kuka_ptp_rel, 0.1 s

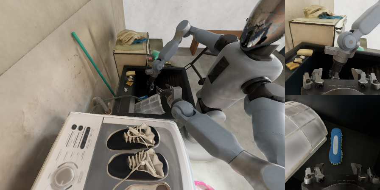R joints -155 -36 87 92 104 -31 11, 486 -246 102, 23 21 -95, 41 -91 -10, 61. L joints 149 24 -103 -123 -75 8 15, 398 -30 420, 25 -89 -38, -96 -28 1, 66. Camera 502 524 1015, 3 -62 -79, -100 -5 0

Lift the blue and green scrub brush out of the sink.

R: PTP_REL {A1 -1.55, A2 -1.69, A3 -0.03, A4 -1.97, A5 0.00, A6 1.26, A7 -0.20}
R: GRIP(60.2)
L: GRIP(66.0)
